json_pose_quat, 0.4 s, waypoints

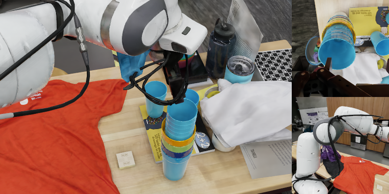R 509 412 341, 20 -4 -98, 11 99 -2, 88. Camera 284 -121 983, 18 62 -76, 96 -28 0
{"arm": {"position": [0.509, 0.412, 0.341], "rotation": [0.100, 0.053, 0.993, -0.016], "gripper": 0.088}}

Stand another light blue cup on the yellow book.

{"arm": {"position": [0.512, 0.371, 0.333], "rotation": [0.104, 0.049, 0.993, -0.007]}}
